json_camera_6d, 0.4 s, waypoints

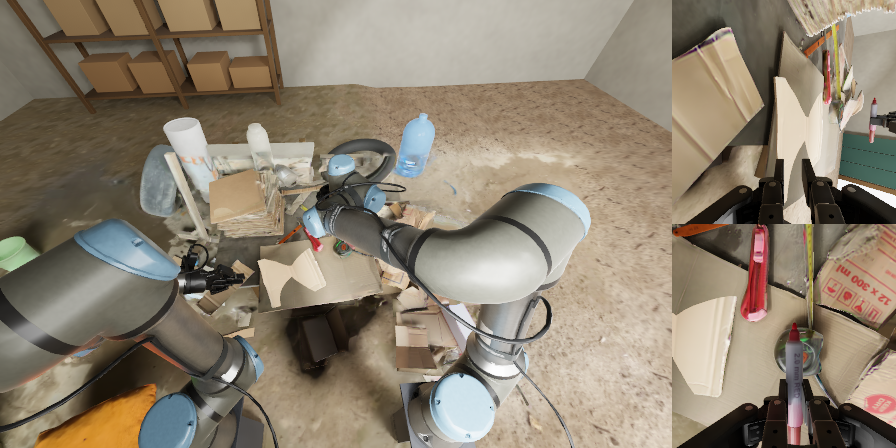R 20 38 978, 2 65 76, 80 -46 38, 15. L -334 190 931, 78 7 62, 46 -73 -51, 20. Camera 897, -2 -65 -76
{"right": {"position": [0.020, 0.038, 0.978], "rotation": [-0.598, -0.603, 0.528, 0.801, -0.464, 0.378], "gripper": 0.015}, "left": {"position": [-0.334, 0.190, 0.931], "rotation": [-0.416, -0.684, 0.600, 0.462, -0.727, -0.509], "gripper": 0.020}}

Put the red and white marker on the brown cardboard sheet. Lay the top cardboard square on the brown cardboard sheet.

{"right": {"position": [-0.060, 0.079, 0.969], "rotation": [-0.535, -0.631, 0.562, 0.845, -0.419, 0.333], "gripper": 0.000}, "left": {"position": [-0.376, 0.141, 0.873], "rotation": [-0.336, -0.736, 0.588, 0.505, -0.668, -0.547], "gripper": 0.019}}
